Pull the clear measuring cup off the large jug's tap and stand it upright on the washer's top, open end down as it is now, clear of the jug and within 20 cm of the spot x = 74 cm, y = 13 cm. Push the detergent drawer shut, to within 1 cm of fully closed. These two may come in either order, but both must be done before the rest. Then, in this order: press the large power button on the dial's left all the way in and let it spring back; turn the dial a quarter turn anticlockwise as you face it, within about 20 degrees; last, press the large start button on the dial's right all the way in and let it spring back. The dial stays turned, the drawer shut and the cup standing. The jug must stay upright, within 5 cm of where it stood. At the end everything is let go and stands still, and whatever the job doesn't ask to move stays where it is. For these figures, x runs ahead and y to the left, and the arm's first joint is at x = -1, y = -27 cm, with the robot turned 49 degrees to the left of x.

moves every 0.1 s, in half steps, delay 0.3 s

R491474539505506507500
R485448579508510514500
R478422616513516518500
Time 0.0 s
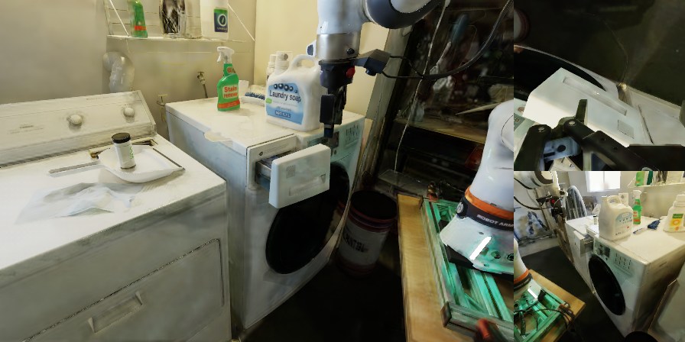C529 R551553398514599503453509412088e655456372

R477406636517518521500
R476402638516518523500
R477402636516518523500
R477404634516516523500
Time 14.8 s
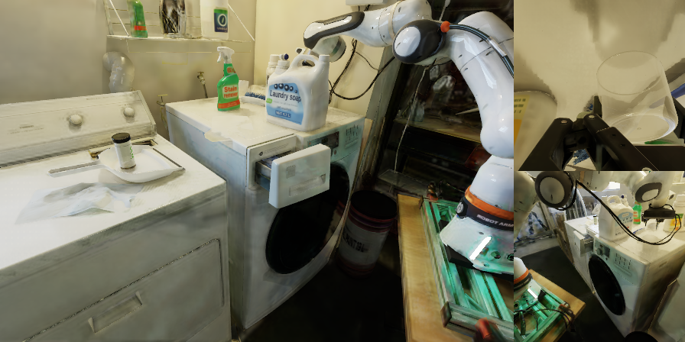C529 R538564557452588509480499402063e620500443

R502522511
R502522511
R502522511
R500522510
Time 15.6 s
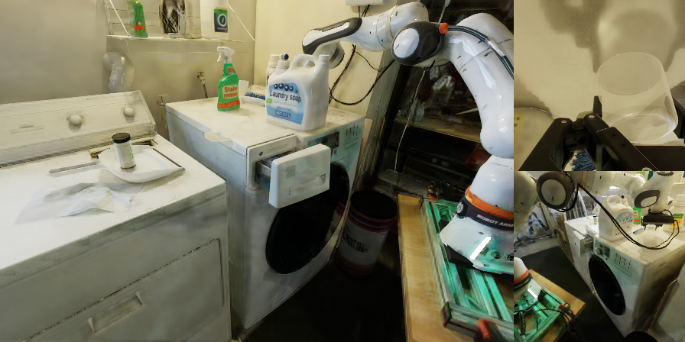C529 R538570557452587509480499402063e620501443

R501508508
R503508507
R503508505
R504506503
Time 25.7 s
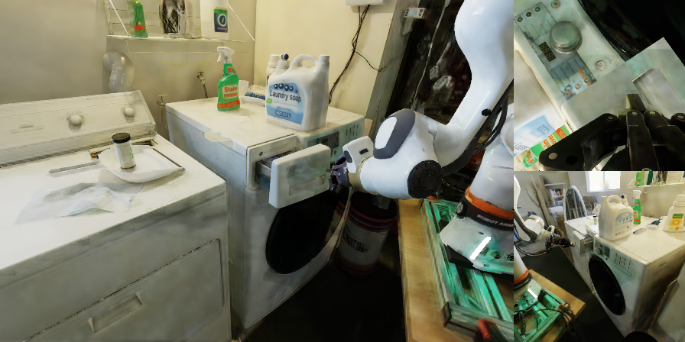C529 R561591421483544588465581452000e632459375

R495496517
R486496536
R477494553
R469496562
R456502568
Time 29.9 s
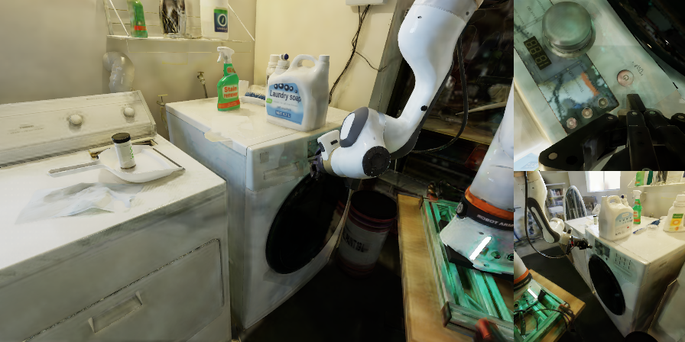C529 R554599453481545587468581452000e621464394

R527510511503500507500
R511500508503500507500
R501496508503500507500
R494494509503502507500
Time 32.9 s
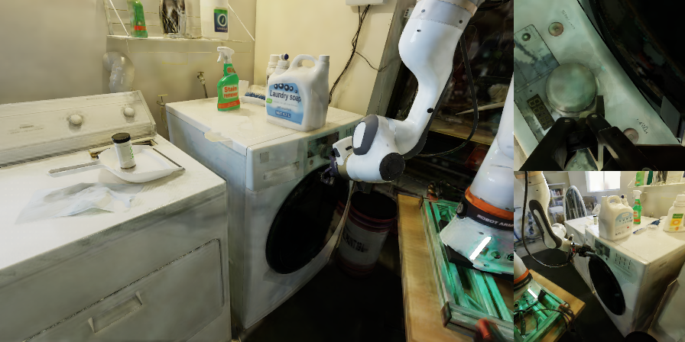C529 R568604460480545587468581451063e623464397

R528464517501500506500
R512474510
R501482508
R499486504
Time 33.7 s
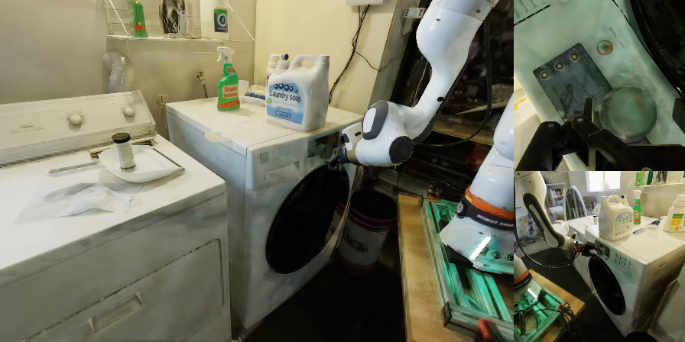C529 R575597470480544588467581452078e631460393

R488500508
R491502505
R496502499500500502460
R499500496500500502460
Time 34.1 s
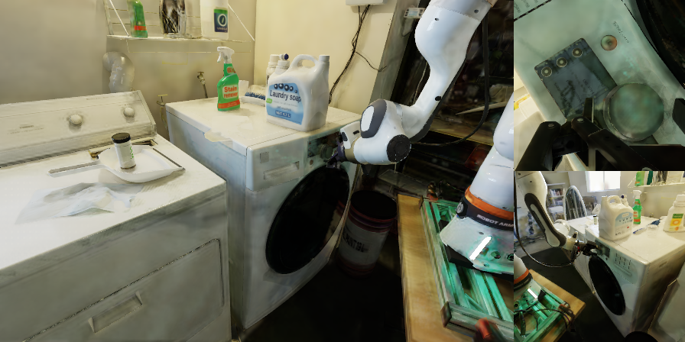C529 R574596472480543588466581452078e631461394

R501498494500500502460
R501496494500500502460
R501496492502500502460
R503494494502500502460
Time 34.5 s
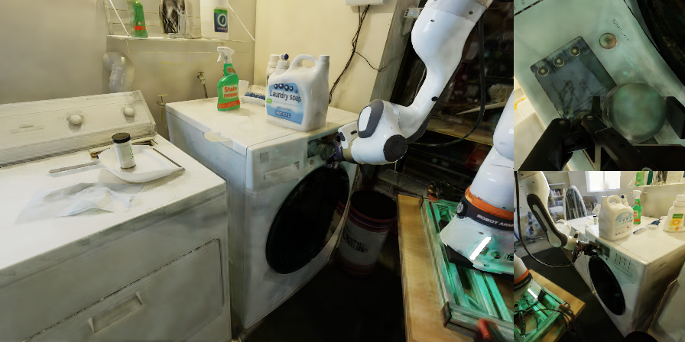C529 R573597473480544588466581452055e630461396

R503494494502500502460
R503494494502500502460
R503494494
R503494494
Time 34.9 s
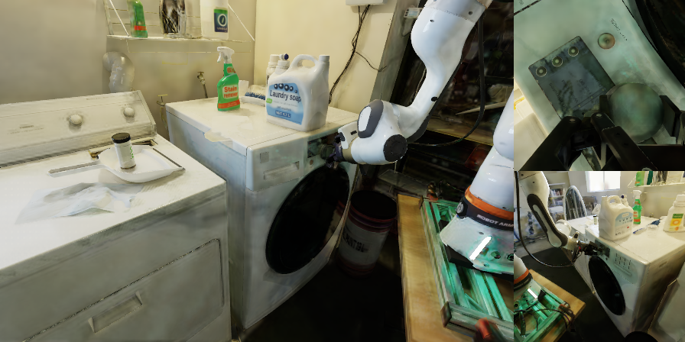C529 R573597473480544587466581451052e630461396

R503494494
R503494494
R503494494
R503494494
R503494494
R503494494
R503494494
R503494494
R503494494
R503494494
R503494494512498488490
R501494494522494475490
R501494494532492465490
R501494494538492458490
R501494494540492454490
R501494494540492454490
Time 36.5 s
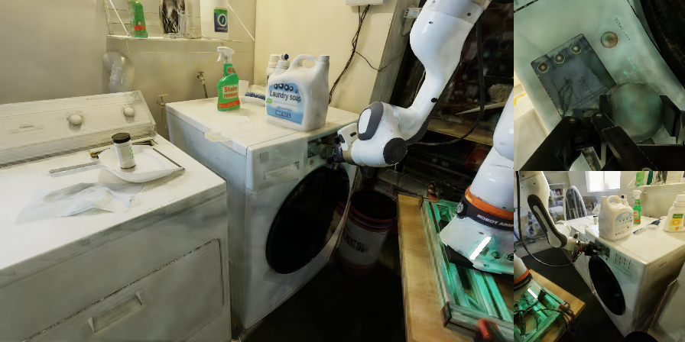C529 R573597473480541589471584455052e628462397

R501496494540492454490
R501496492540492454490
R501496492540494454490
R501498492541494452490
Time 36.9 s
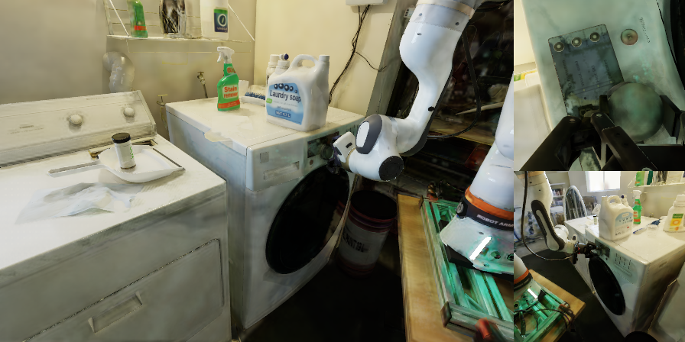C529 R573597473481528594492595470052e622465400

R501498492541494452490
R501498492541494452490
R501498492543494453490
R501500492543492451490
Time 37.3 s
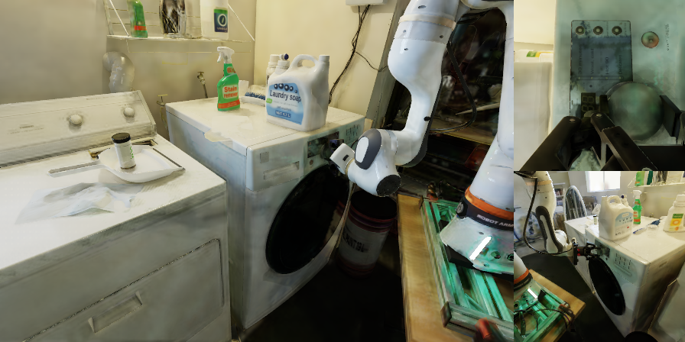C529 R573596473481514597513598488052e615470405

R501500492543492451490
R501500492543490451490
R501502492543490451490
R501502492543490451490
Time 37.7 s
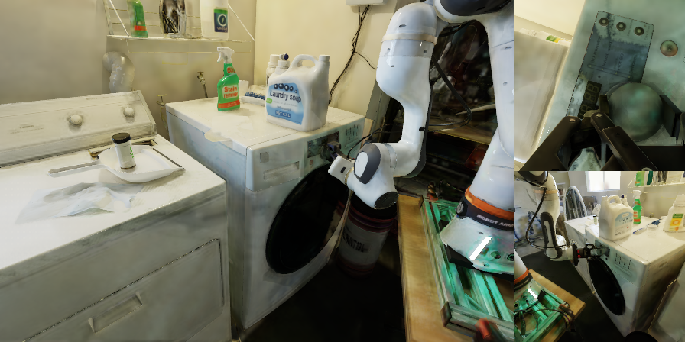C529 R572596474479501598534594507052e607477408

R501502492543490451490
R501502492543490451490
R501504492545490449490
R501504492545490449490
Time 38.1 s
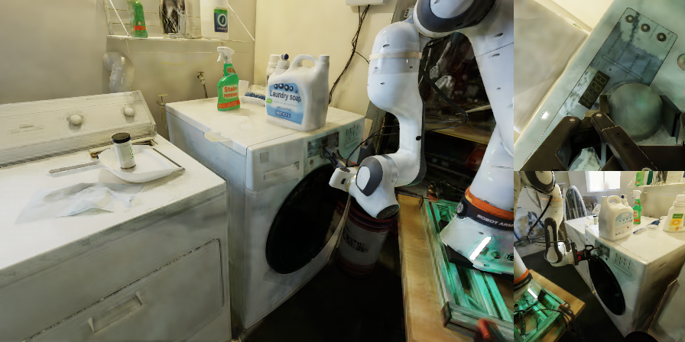C529 R572595473472488595552582525052e600484410

R501504492535492461490
R503506492522496475490
R503506492515498484490
R503506492510498488490
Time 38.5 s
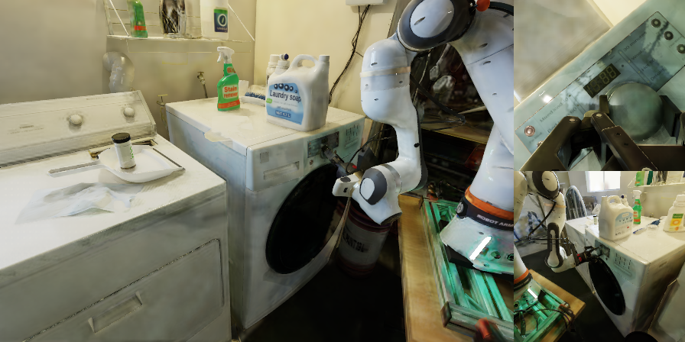C529 R572595473464478591566563541052e594490410

R503506492510498490490
R503506492510498490490
R503506492510498490490
R503506492510498490490
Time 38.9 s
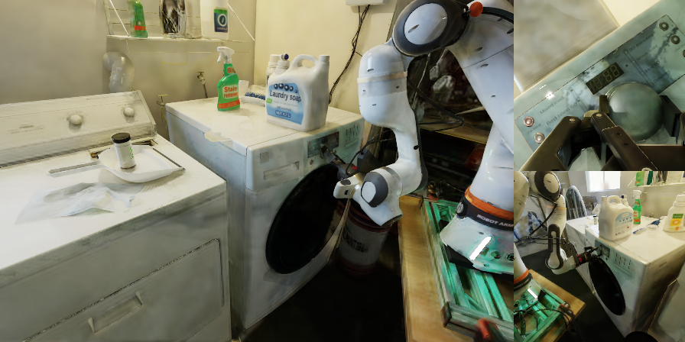C529 R572594473462476589568558544052e592492410

R503506492508498491519
R503506492508498491519
R503508492508498491519
R505510493508500491512
R519506481505500493500
R534498467505502495500
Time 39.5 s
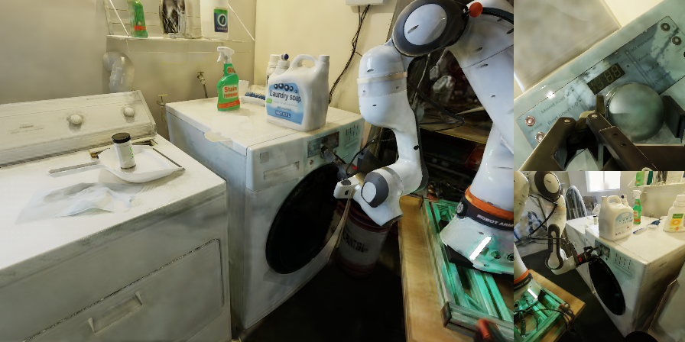C529 R572594473462475589568558545063e592493410

R555496475497504504460
R569498487490506512460
R574504519482508521460
R575510547477510529460
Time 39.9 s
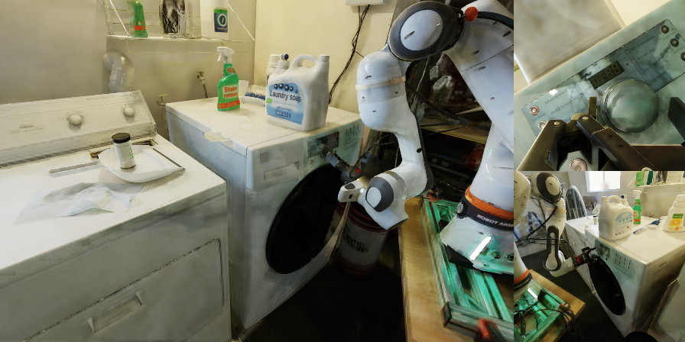C529 R574595469460474588570554548070e590495409

R560508553480510525460
R556512566477512527462
R547516567475510526472
R540514562478510523482
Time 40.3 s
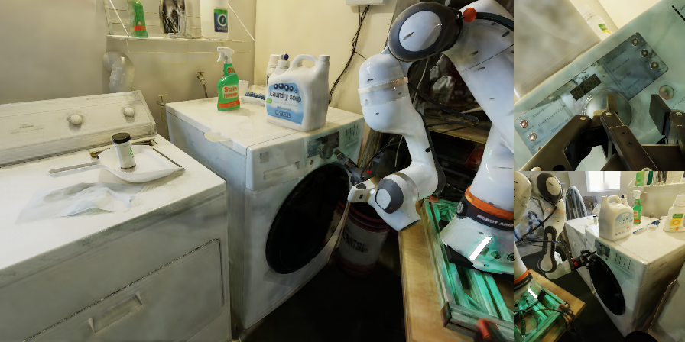C529 R583596470462476590566561544033e590495410

R525510553483508517491
R511508544485506514500
R497508540488506510500
R489506539490506509500
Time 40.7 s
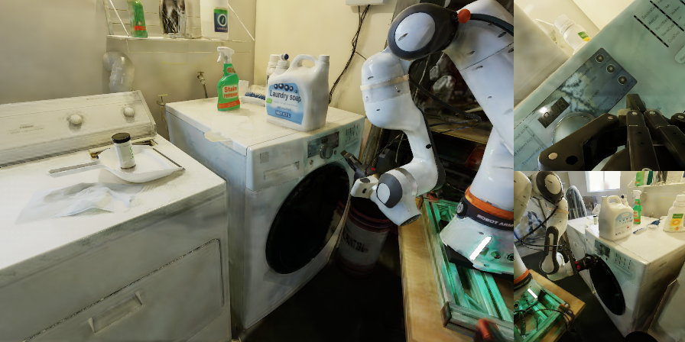C529 R591598477467480592560571536000e593494414

R487506538493506507500
R487506540493506505500
R487508538493506503500
R487508538493506503500e510486500
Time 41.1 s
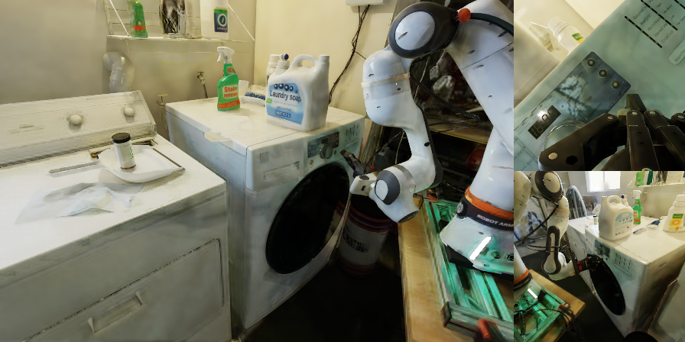C529 R590598480468481593558573535000e594494415

R490508535493504503500
R488508533494504501500
R485508530494504501500
R485508528494504501500
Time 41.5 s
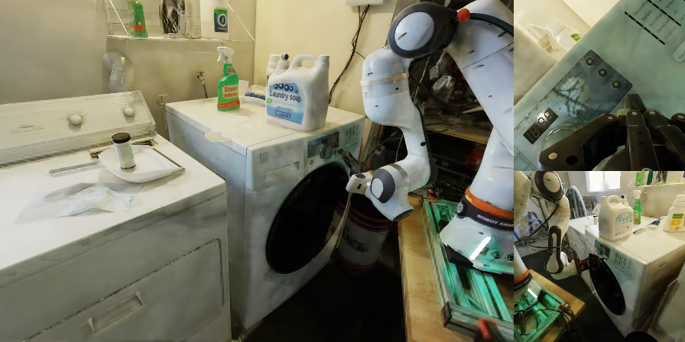C529 R588599483469481593558574535000e594494415

R486508524494504499500
R490506521494502499500
R493506517494502499500
R493506517494502499500
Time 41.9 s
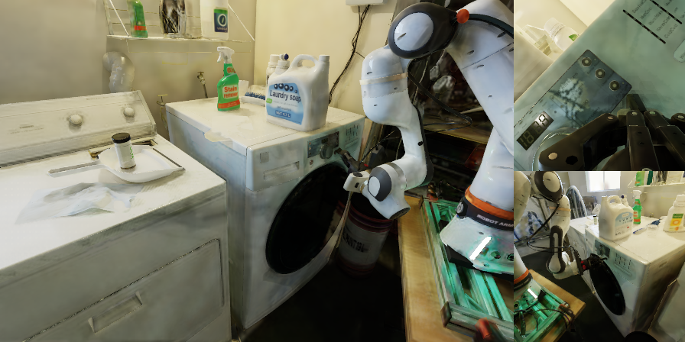C529 R587599485469481593557575534000e595494416

R493506517494502499500
R493506517494504499500
R491504515
R491502515
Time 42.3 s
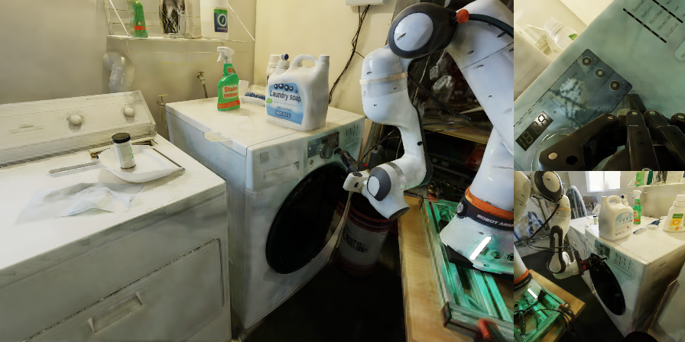C529 R587599485469481593557575534000e595494416

R491502515
R491502515
R491502515
R507498495
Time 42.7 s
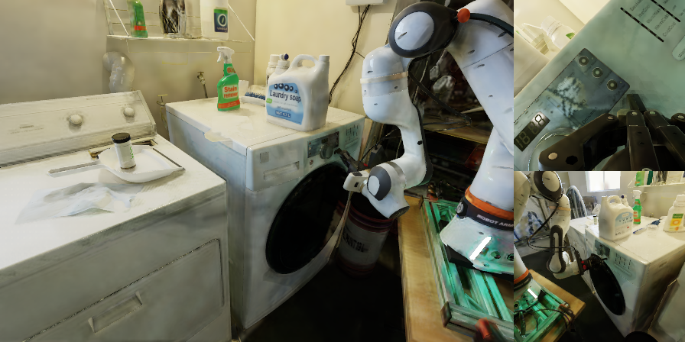C529 R587599485469482594558575533000e595493416

R522494475
R536480457498502500540
R548464443498502502540
R544416445499502504540
R534370453501502504540
R524382468501502506540
R520410479501504504540
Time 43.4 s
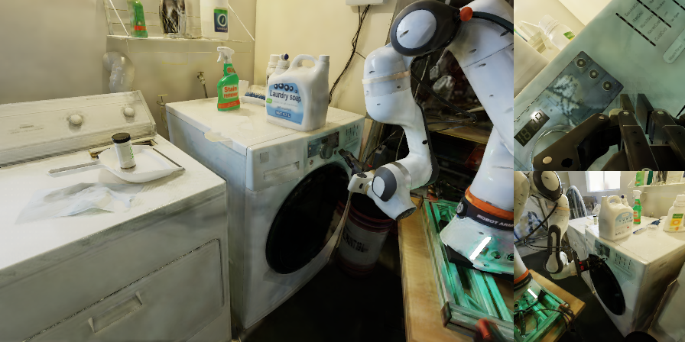C529 R591599482469485594559574532017e596491414

R515448486498502502540
R512476490498502500538
R507490493498500500529
R505494495498500500520
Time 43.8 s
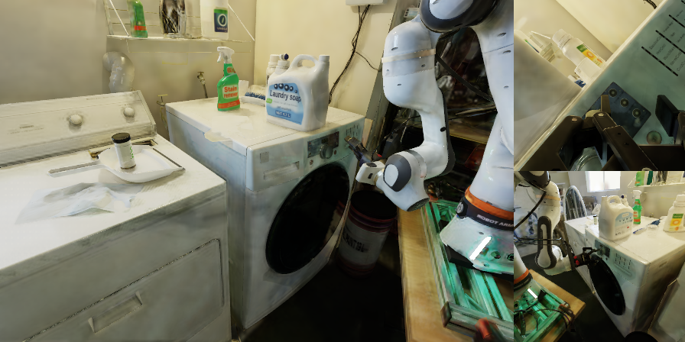C529 R593586478470483594557575532054e604479408

R503496496498500500510
R502494498
R500494500
R500496500e497498491
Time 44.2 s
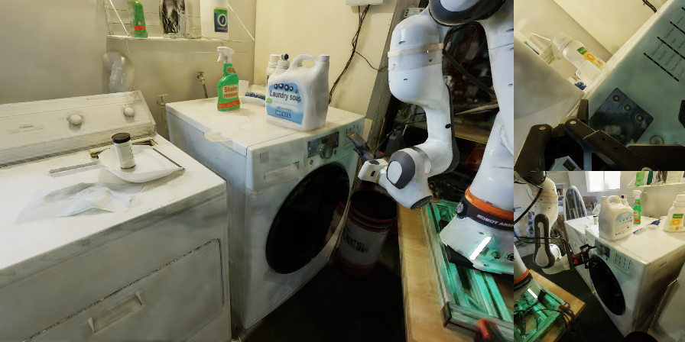C529 R595584477470483594558575532087e606477407

hold
hold
hold
hold
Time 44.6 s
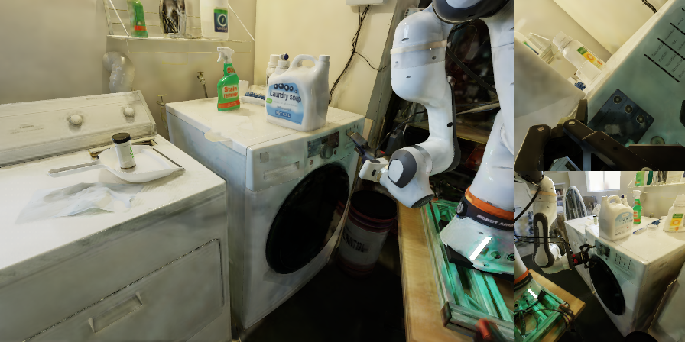C529 R595583477470484594558575531088e607475406

R504502503
hold
hold
hold
hold
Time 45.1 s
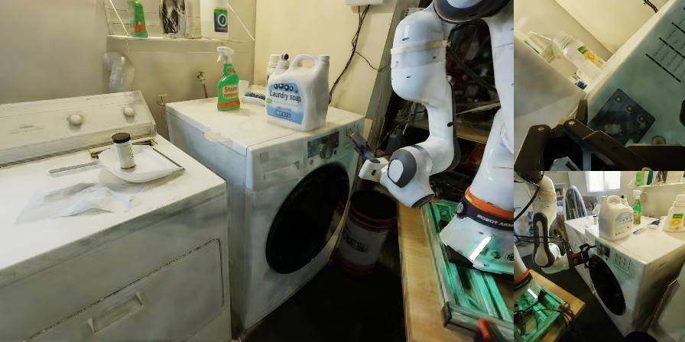C529 R594583477470484594558575531088e607475405

hold
hold
hold
hold
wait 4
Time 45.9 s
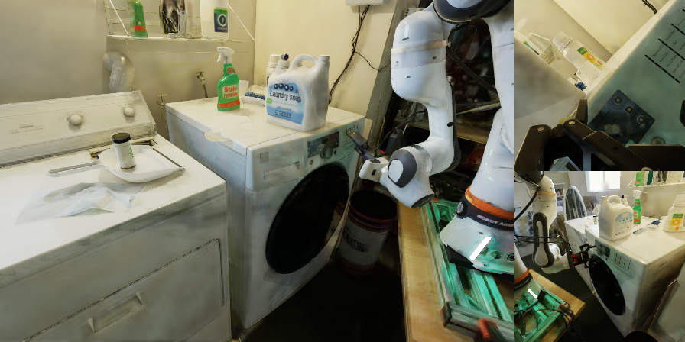C529 R595583477470484594558575531088e607475405

hold
hold
hold
hold
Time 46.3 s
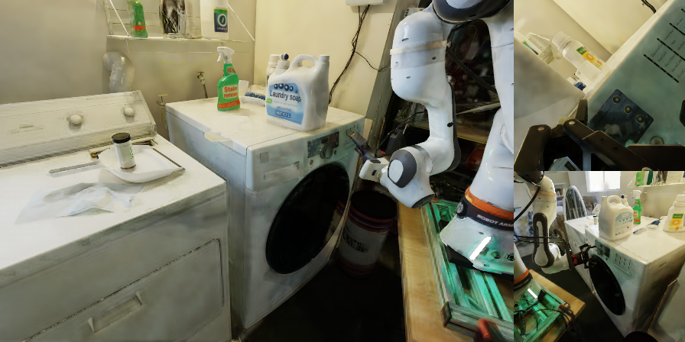C529 R595584477470484594558576531088e607475405

done
